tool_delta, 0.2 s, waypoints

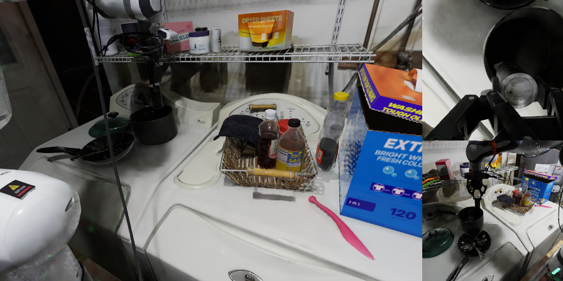R -233 229 803, -15 99 -7, -47 -1 88, 41. Camera 452, -4 51 86, 100 7 0

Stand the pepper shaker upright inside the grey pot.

R529518501504501481461
